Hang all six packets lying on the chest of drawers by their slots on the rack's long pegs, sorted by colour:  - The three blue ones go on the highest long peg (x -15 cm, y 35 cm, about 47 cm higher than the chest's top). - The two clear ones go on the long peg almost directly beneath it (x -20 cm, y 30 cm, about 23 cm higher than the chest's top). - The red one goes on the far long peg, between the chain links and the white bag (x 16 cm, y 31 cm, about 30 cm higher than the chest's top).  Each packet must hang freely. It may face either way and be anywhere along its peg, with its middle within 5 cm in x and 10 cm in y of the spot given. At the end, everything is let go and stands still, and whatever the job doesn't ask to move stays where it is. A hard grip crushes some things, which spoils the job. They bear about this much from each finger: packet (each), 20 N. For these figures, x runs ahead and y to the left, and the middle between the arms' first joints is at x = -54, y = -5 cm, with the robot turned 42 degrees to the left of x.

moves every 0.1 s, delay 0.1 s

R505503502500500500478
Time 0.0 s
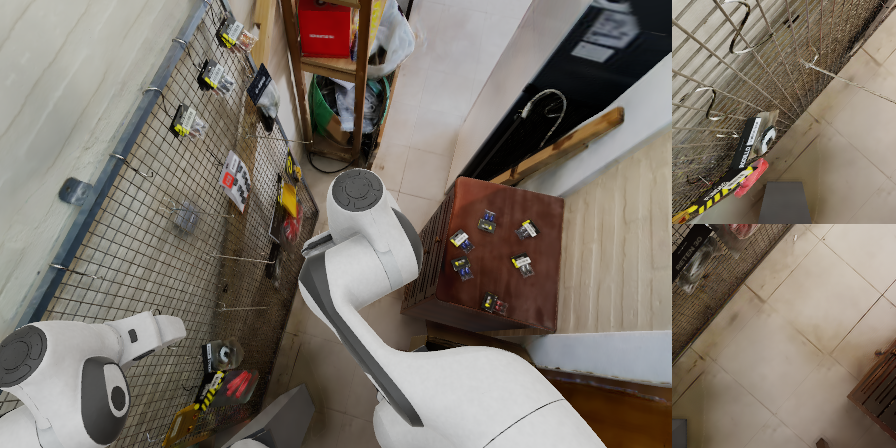C572 R505682298500600501589500546078e559596196 L405683243500600498589501546079e458597142

R511507504500500501478
R527517511500499501493
R543527517500499500510
R560540523500498499500
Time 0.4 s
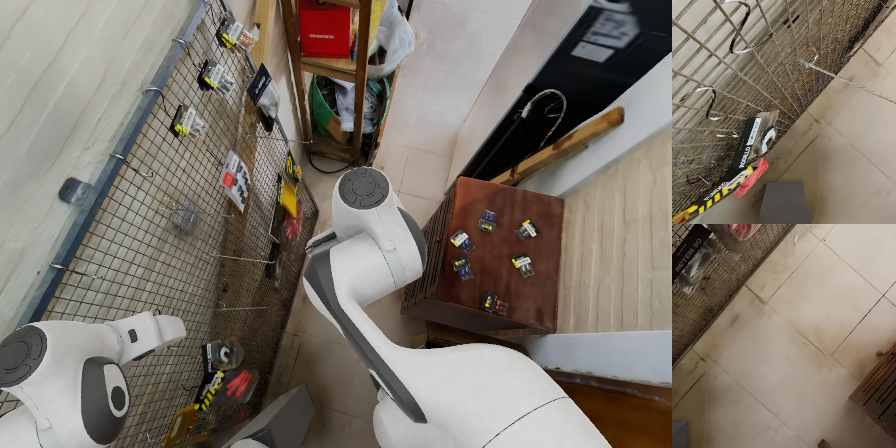C572 R508683300499600501589501545057e559596197 L405683243500600498589501546078e458597142

R569548526
R573554526499496499500
R573556525499496499500
R572559524499495499500
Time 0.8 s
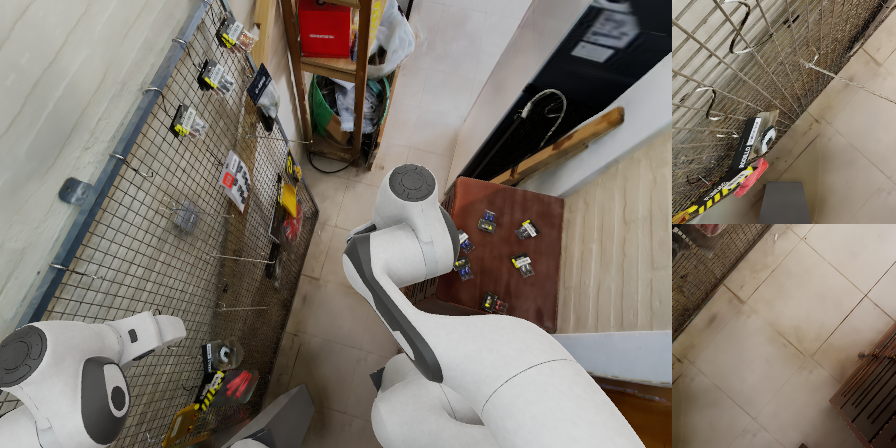C572 R531697309499600501589501546056e556593205 L405683243500600498589501546078e458597142

R570561523499495499500
R569563522499494499500
R569565521498494498500
R569567520498494497500
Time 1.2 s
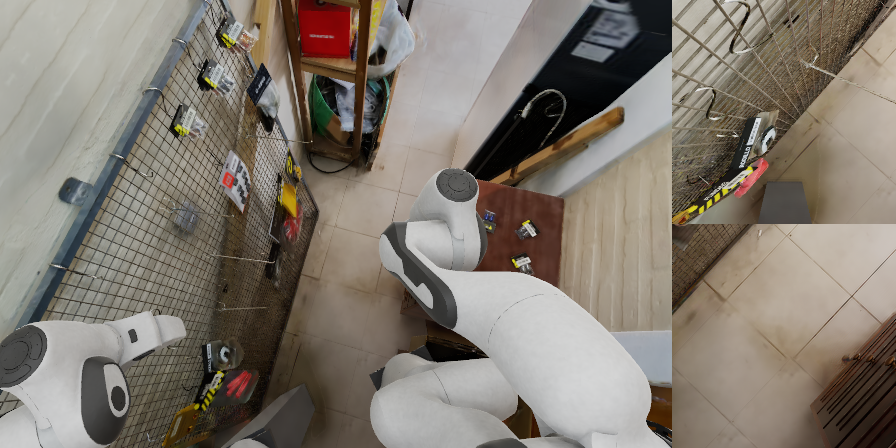C572 R549711314497600502587501549056e554591219 L405683243500600498589501546078e458597142

R569568521498494497500
R569571521498494497500
R569574520498493496500
R569577519497492496500
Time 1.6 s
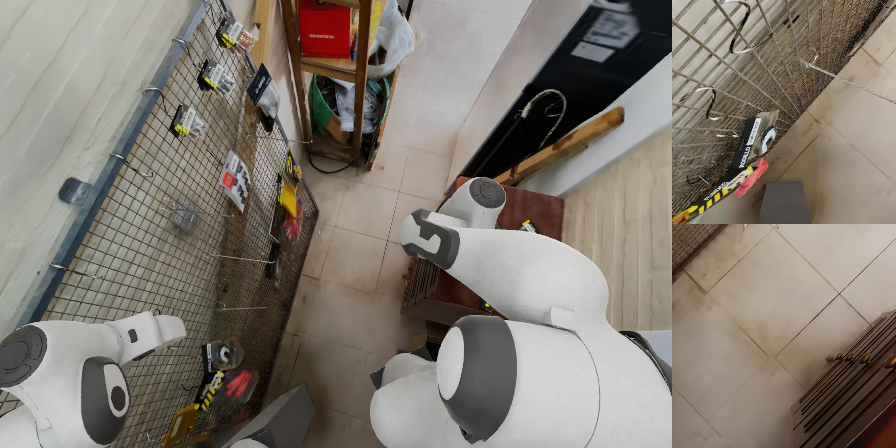C572 R568728319496600503585502552056e551593243 L405683243500600498589501546078e458597142

R568580517497491496500
R565582516497491497500
R563583515498492498500
R562583515498492499500
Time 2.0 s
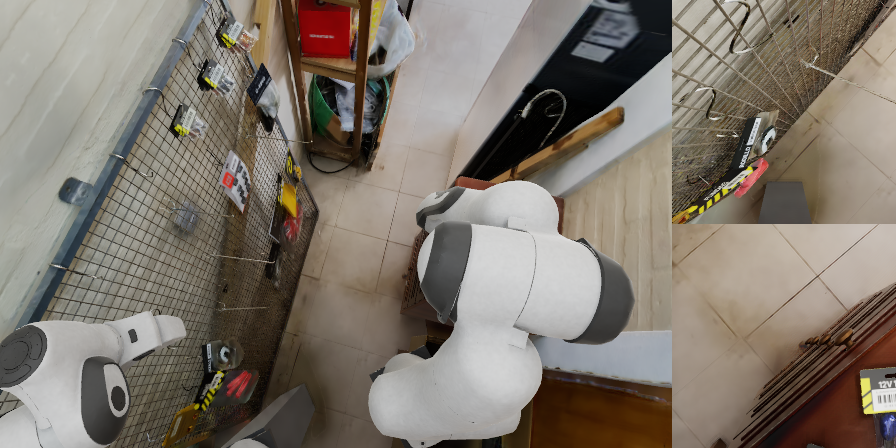C572 R587748322499600501582500558056e552604269 L405683243500600498589501546078e458597142

R561582516499493500500
R556577516500493500500
R551571515500494500500
R538556513501495500500
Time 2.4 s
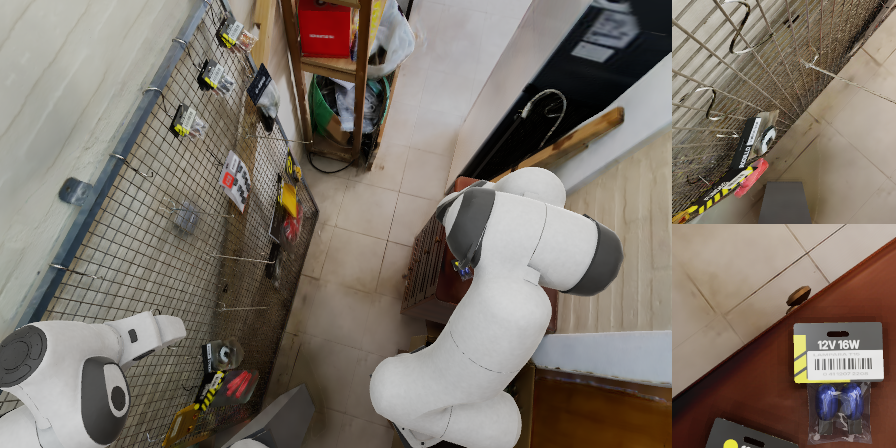C572 R605768325500600499578500563056e565621285 L405683243500600498589501546078e458597142

R526543512501496500500
R514527510501497500500
R506516509
R502508506
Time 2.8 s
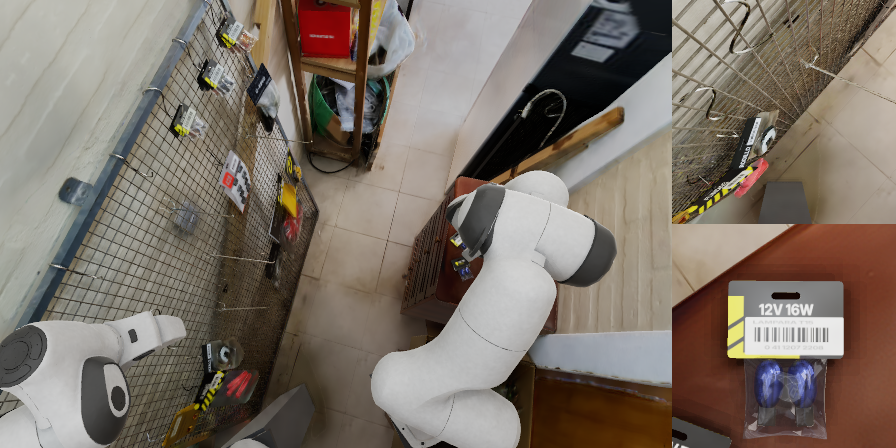C572 R614780327500600499576501564056e573632290 L405683243500600498589501546078e458597142

R500505504
R500505502
R500505501
R500505500
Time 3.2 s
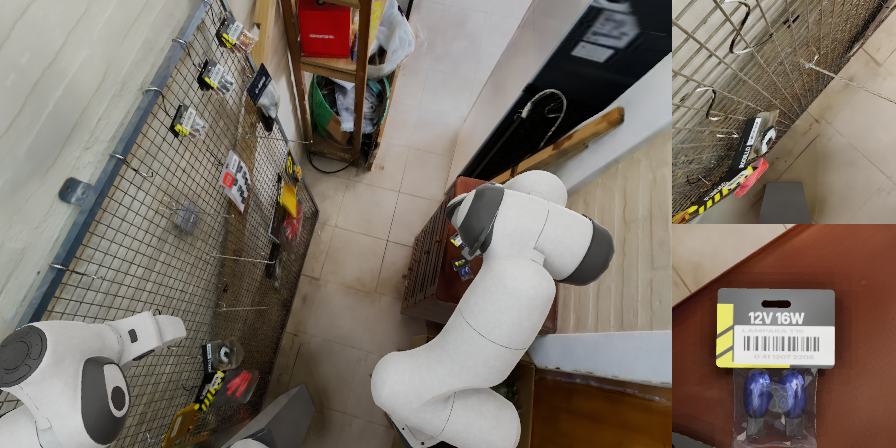C572 R613780328500600500576500565056e573633290 L405683243500600498589501546078e458597142

R501504500
R502503500
R501501500
hold
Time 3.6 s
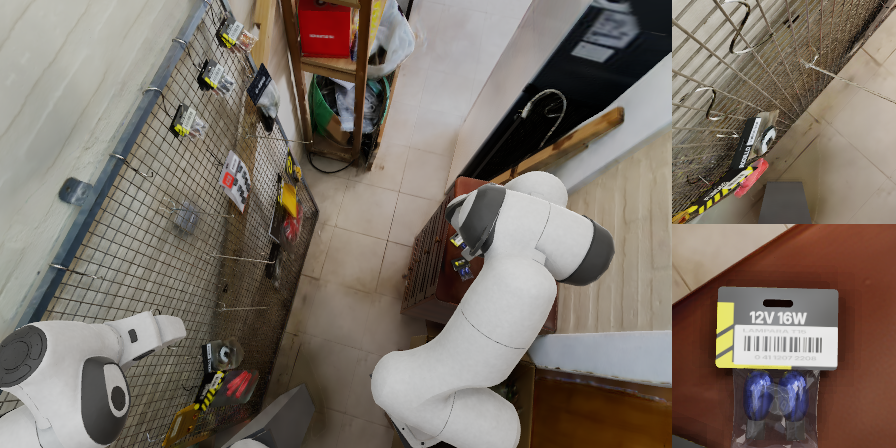C572 R614782328500600500575500566056e574634290 L405683243500600498589501546078e458597142

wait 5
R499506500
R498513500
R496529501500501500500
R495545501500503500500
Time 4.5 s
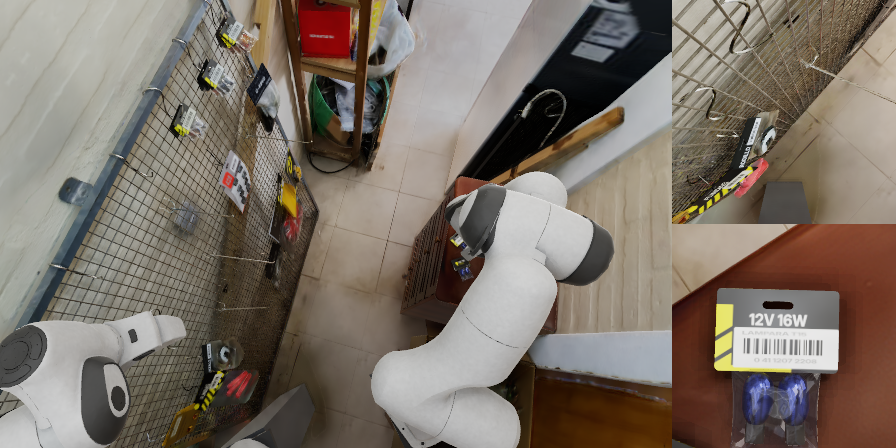C572 R613783328500600500575500566056e575635291 L405683243500600498589501546078e458597142

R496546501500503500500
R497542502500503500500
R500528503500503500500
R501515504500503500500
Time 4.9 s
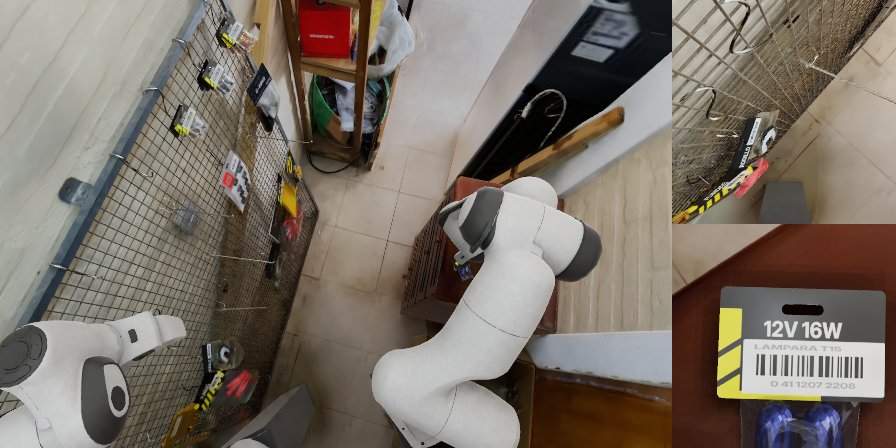C572 R611795327500600499575501566056e578644294 L405683243500600498589501546078e458597142

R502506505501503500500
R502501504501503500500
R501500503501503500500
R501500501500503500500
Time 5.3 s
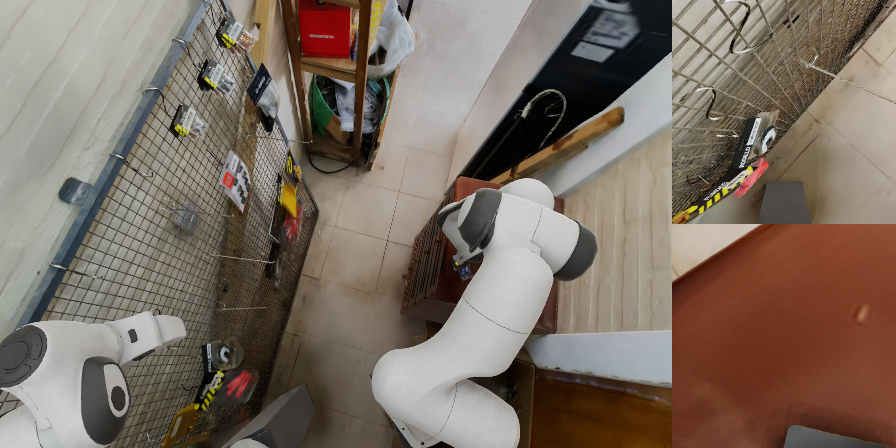C572 R612797329500600500575500566056e578647294 L405683243500600498589501546078e458597142

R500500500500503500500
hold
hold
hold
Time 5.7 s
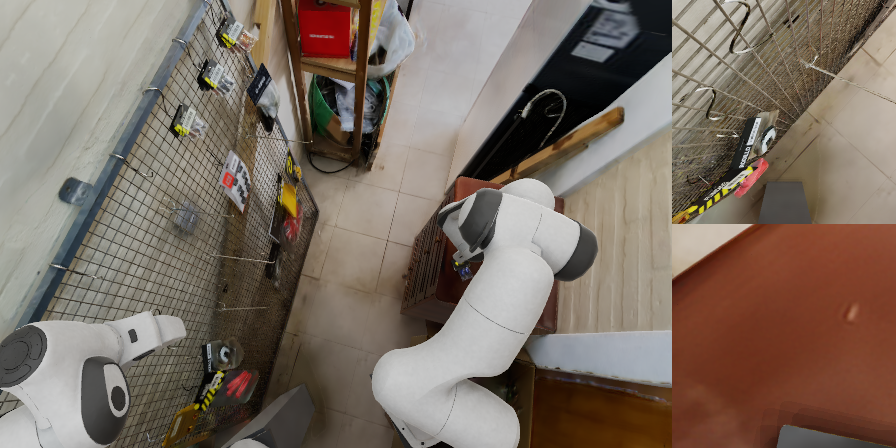C572 R612797329500600500577500564056e578647294 L405683243500600498589501546078e458597142

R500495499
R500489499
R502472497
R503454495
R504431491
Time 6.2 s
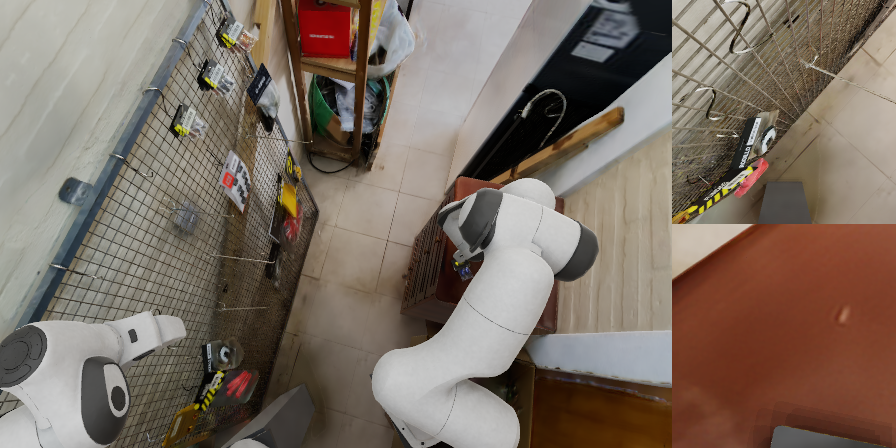C572 R612795329500600501577499564056e578645294 L405683243500600498589501546078e458597142

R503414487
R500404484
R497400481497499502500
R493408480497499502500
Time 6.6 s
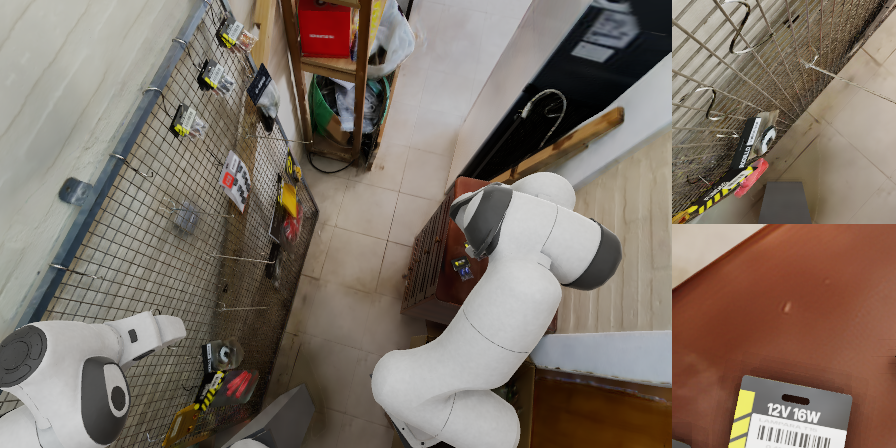C572 R617775330501600502577498563056e574630288 L405683243500600498589501546078e458597142

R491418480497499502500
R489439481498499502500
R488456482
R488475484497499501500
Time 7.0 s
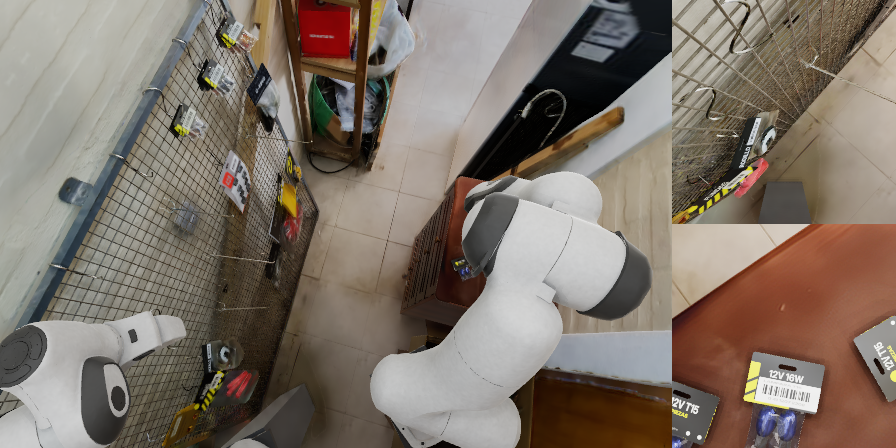C572 R618753328501600503577498563056e567614277 L405683243500600498589501546078e458597142

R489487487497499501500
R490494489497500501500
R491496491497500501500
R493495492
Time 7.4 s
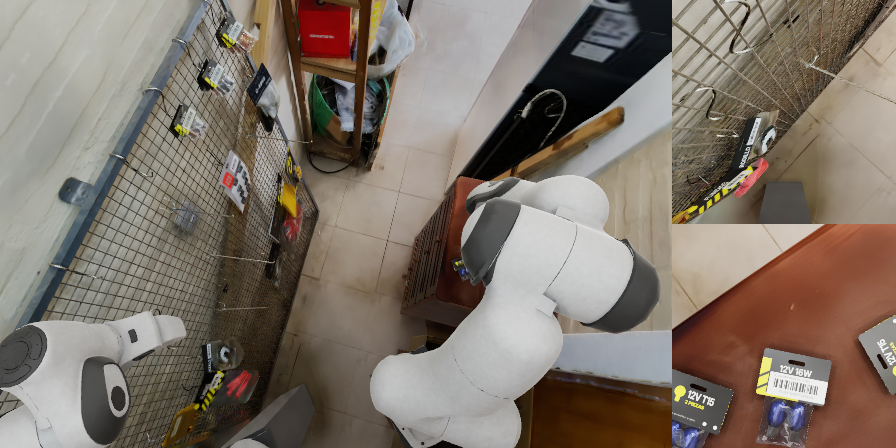C572 R617750326500600502577498563056e565610274 L405683243500600498589501546078e458597142

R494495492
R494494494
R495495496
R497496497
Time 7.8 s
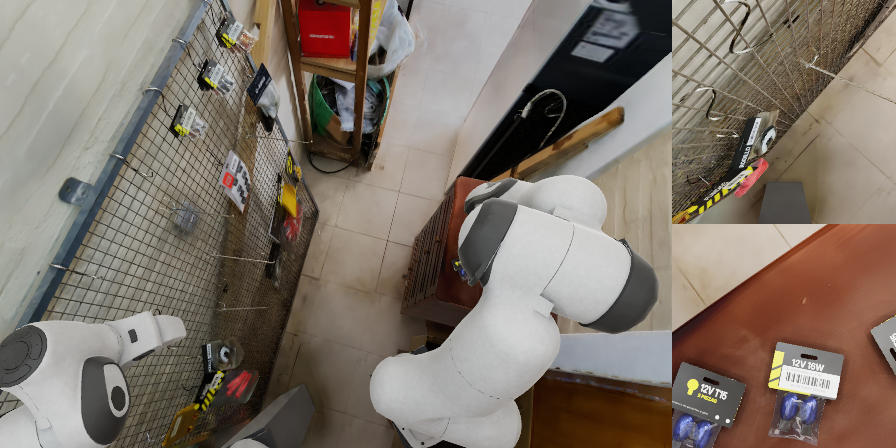C572 R616749324500600500577500564056e564609274 L405683243500600498589501546078e458597142

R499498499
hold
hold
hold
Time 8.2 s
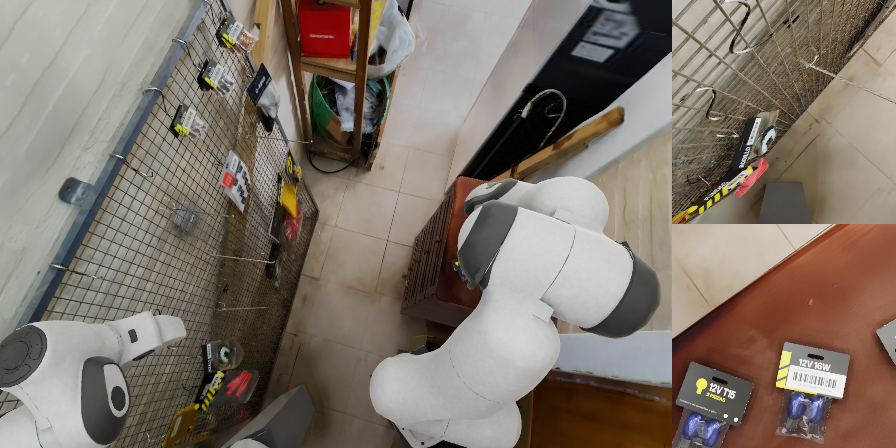C572 R615748324500600500577500564056e564609273 L405683243500600498589501546078e458597142

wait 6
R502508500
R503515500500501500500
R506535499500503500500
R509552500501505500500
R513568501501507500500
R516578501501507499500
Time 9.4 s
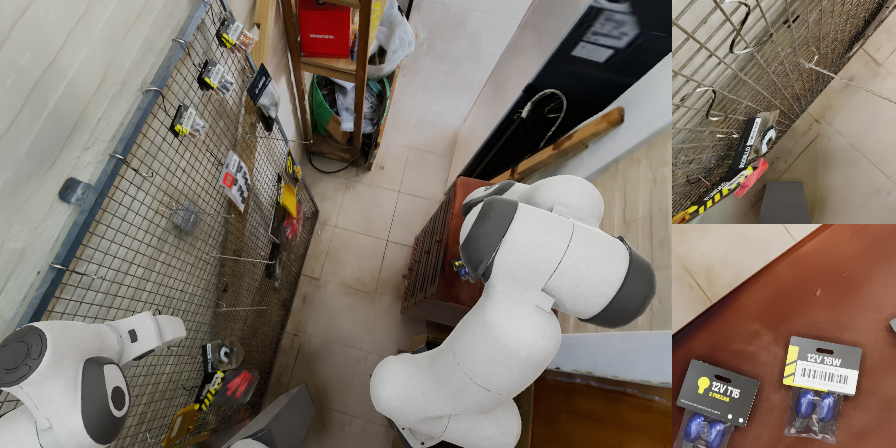C572 R615755322499600499579502561056e567613277 L405683243500600498589501546078e458597142

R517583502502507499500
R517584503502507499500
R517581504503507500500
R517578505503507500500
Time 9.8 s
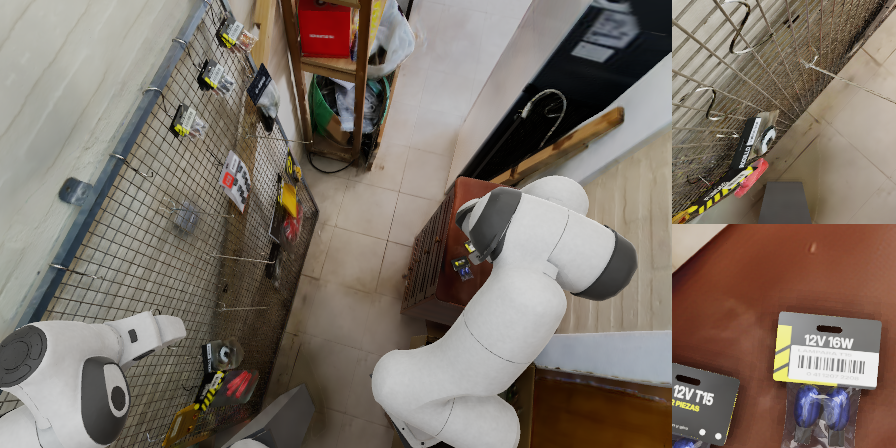C572 R618779320499600497584502554056e577630286 L405683243500600498589501546078e458597142

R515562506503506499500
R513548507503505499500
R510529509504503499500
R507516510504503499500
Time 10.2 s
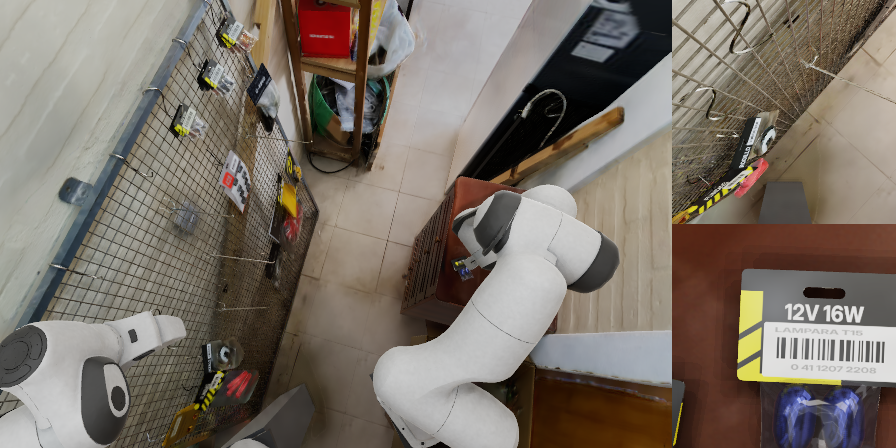C572 R621794319499600497586503551056e583643290 L405683243500600498589501546078e458597142

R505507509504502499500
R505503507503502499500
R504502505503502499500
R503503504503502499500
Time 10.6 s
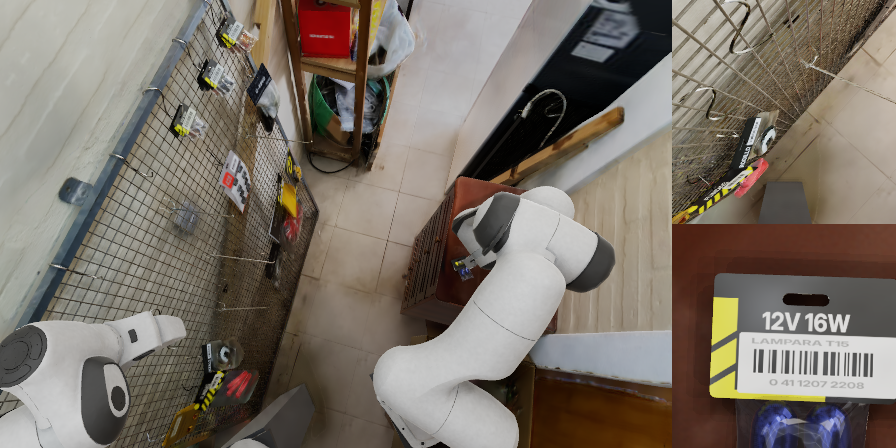C572 R622796321499600498587502550056e584646291 L405683243500600498589501546078e458597142

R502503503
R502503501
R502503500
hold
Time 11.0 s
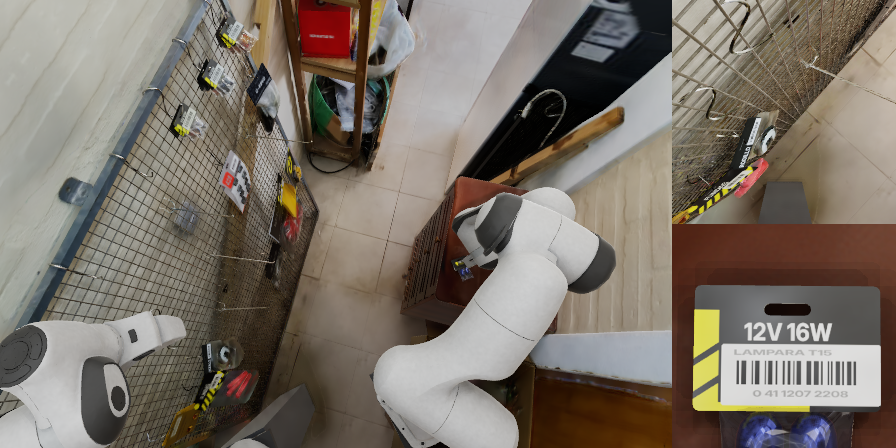C572 R622797322500600500588500548056e585647291 L405683243500600498589501546078e458597142

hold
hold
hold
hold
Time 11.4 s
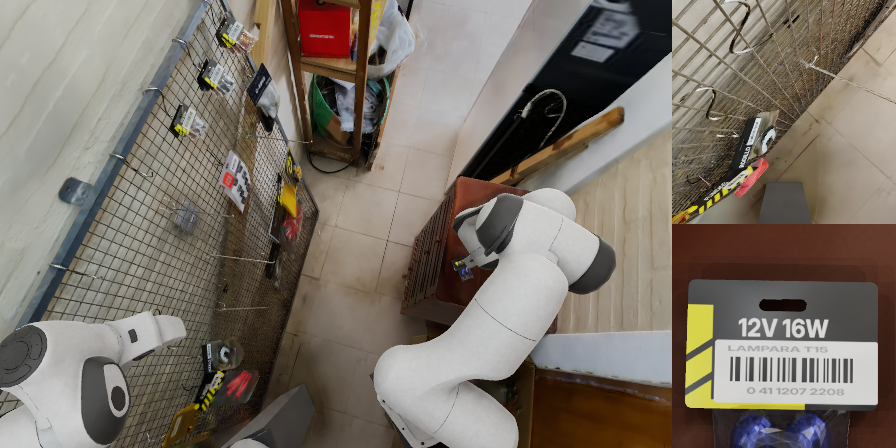C572 R622797322500600500587500549056e585647291 L405683243500600498589501546078e458597142

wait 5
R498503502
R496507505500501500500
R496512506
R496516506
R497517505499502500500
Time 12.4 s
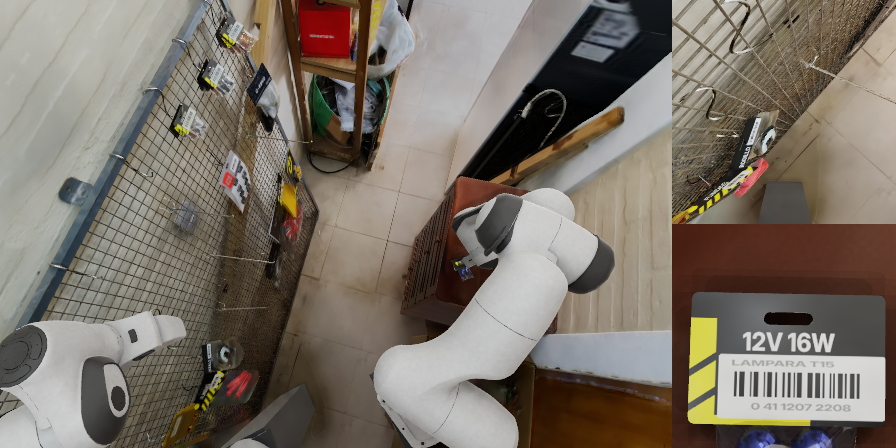C572 R621799323499600501587500549056e586649291 L405683243500600498589501546078e458597142

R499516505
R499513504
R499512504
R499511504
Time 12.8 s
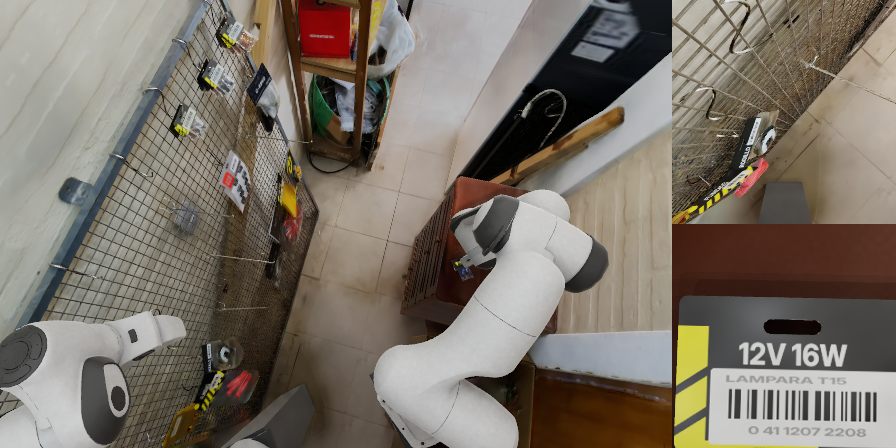C572 R621802323499600500587501549056e586652292 L405683243500600498589501546078e458597142

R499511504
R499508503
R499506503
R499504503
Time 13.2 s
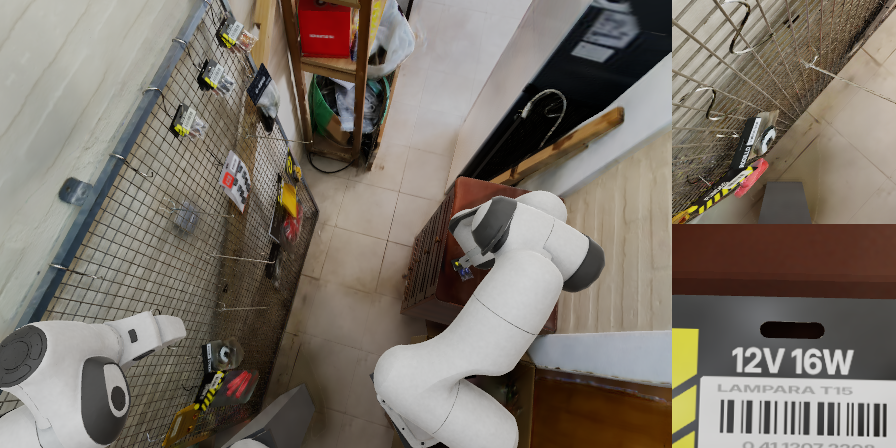C572 R621804323499600500587501549056e586654292 L405683243500600498589501546078e458597142

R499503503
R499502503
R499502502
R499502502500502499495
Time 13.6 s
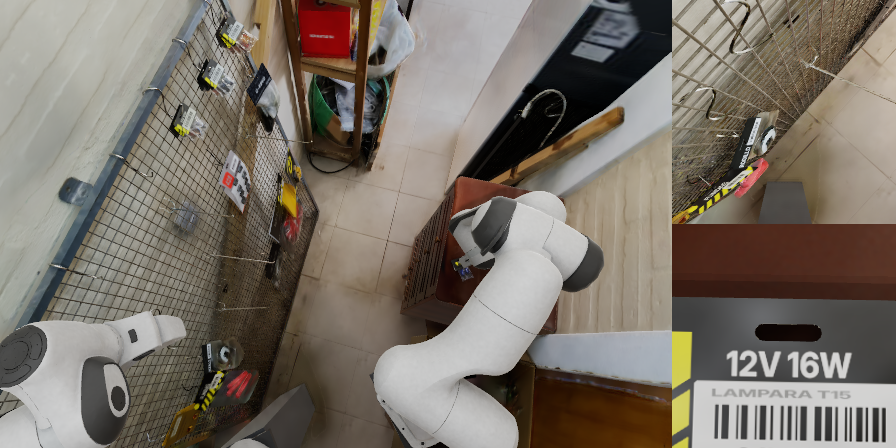C572 R621805324499600500588501548056e586655293 L405683243500600498589501546078e458597142

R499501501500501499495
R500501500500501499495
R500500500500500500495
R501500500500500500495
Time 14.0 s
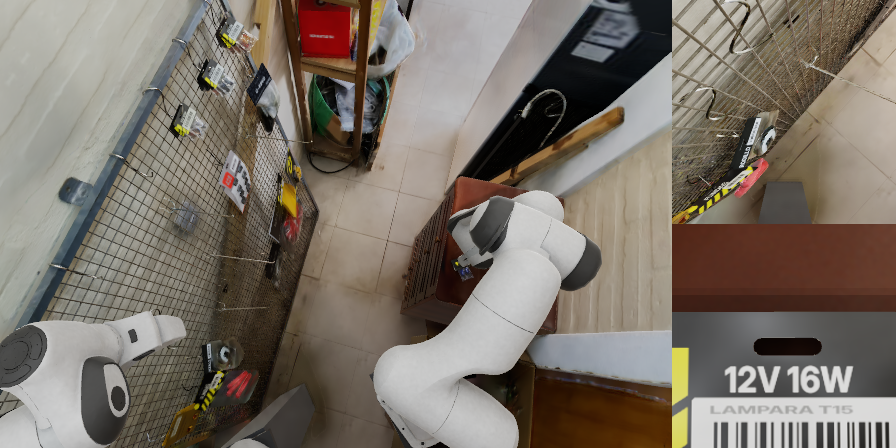C572 R620805324499600500588500547041e586655293 L405683243500600498589501546078e458597142

R501499499500500500496
R501499499
hold
R501500499500499500508
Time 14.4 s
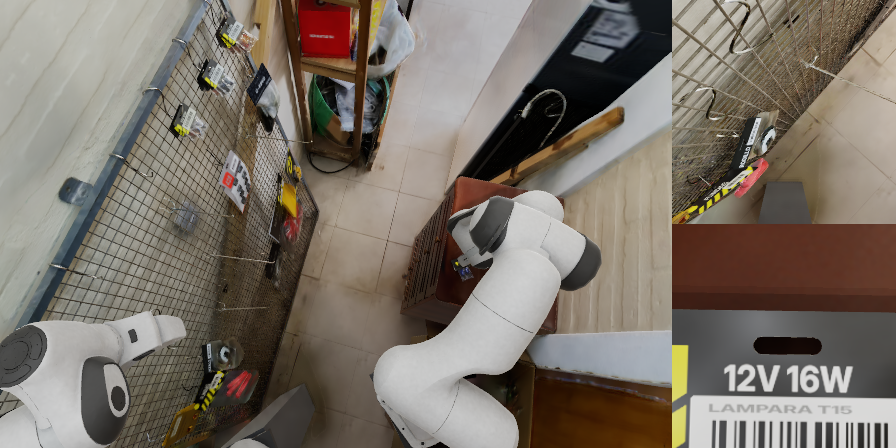C572 R621805324499600500588500547040e586655293 L405683243500600498589501546078e458597142

hold
hold
hold
hold
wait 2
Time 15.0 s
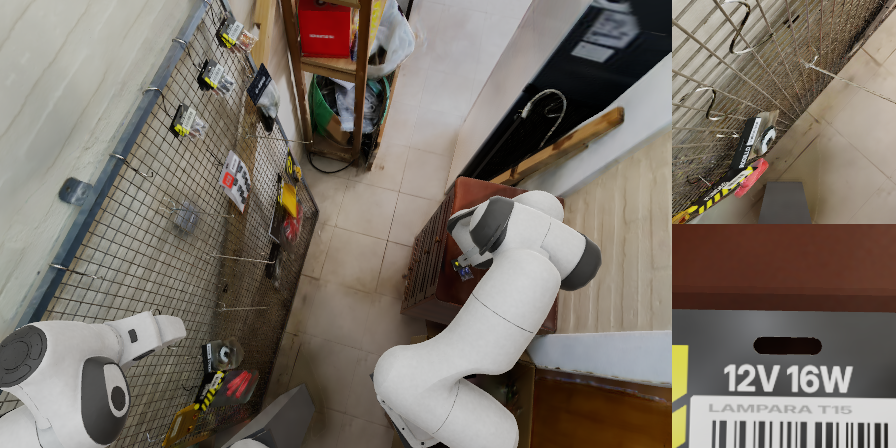C572 R621805324500600500588500547040e586654293 L405683243500600498589501546078e458597142

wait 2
R499493500
R497486500
R492467502
R486448503
R471429504501496502500
R456416505502493503500
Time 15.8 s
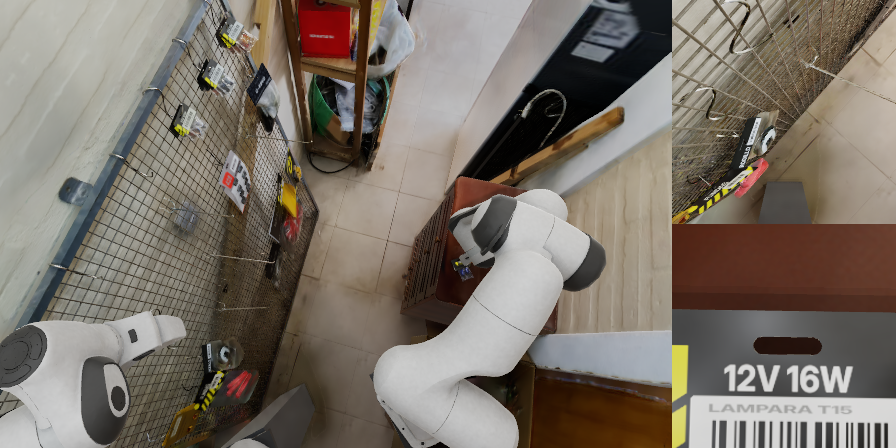C572 R620798326501600502587499549040e584647291 L405683243500600498589501546078e458597142

R438415504503489505500
R425418502504485506500
R419423499505482507500
R419427497505480507500
